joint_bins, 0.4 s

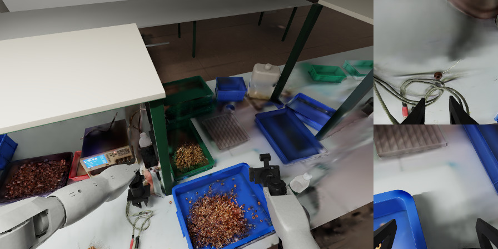R joints 4 -8 0 82 0 -27 0, 596 -302 155, 78 -9 -62, 1 -99 14, 89. L joints 41 41 -84 -63 137 50 -48, 452 270 63, -31 -12 -94, 21 -98 5, 25. Torso joints -69. Base. Camera 158 61 986, 66 0 -75, 0 -100 0

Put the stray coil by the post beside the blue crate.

128 128 128 128 128 128 128 252 130 124 121 136 127 129 136 73 128 128 128 128
